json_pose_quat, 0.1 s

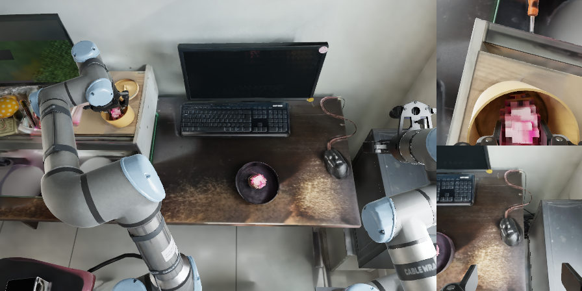R 373 -379 431, 49 1 -87, 1 -100 0, 88. L 634 460 225, 0 0 -100, -26 97 0, 42. Camera -115 5 1292, 49 6 -87, 3 -100 -5
{"right": {"position": [0.373, -0.379, 0.431], "rotation": [0.001, -0.968, -0.006, -0.252], "gripper": 0.088}, "left": {"position": [0.634, 0.460, 0.225], "rotation": [0.002, -0.131, 0.991, 0.000], "gripper": 0.042}}

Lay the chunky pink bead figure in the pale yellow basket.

{"left": {"position": [0.635, 0.460, 0.219], "rotation": [-0.002, -0.131, 0.991, 0.000], "gripper": 0.057}}
